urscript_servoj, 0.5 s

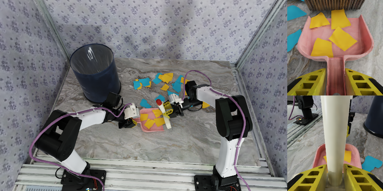R joints 14 119 77 -52 -72 -95, 312 -61 103, -25 91 -32, 96 27 1, 23. L joints -23 94 44 -11 37 47, 281 90 42, 13 -69 -71, -98 -20 1, 25. Camera -105 16 884, 55 3 -84, 5 -100 -1
servoj([0.2463, 2.0715, 1.3474, -0.9145, -1.2556, -1.6564]) # right
rq_move(191) # right
servoj([-0.3948, 1.6472, 0.7595, -0.1846, 0.6504, 0.8239]) # left
rq_move(187) # left

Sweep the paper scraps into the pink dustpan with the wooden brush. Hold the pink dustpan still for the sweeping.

servoj([0.2798, 2.1339, 1.4199, -1.0476, -1.2446, -1.7581]) # right
rq_move(255) # right
servoj([-0.3986, 1.6443, 0.7655, -0.1913, 0.6503, 0.8148]) # left
rq_move(255) # left
